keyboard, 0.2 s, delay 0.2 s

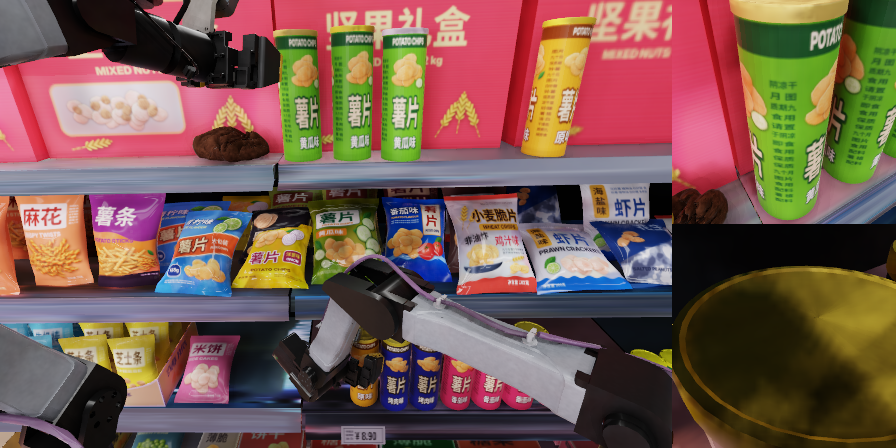R 36 609 667, 59 20 79, 80 1 -60, 93. L -127 1 569, 51 21 83, 85 0 -53, 92. Camera 427, -1 40 92, 100 3 0

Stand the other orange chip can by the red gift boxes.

R> d1
